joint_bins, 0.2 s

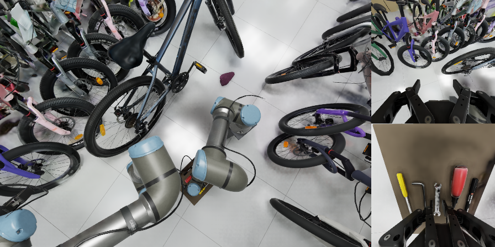R joints 30 -145 -119 -18 96 23, -123 89 114, 2 -21 -98, 99 10 0, 27. L joints -10 -70 -86 -107 64 78, 310 628 870, 47 0 -88, -1 -100 0, 88. Camera 31 91 1579, 15 -12 -98, -63 -78 0

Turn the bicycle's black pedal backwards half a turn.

128 135 126 123 128 128 192 128 128 128 128 128 128 255
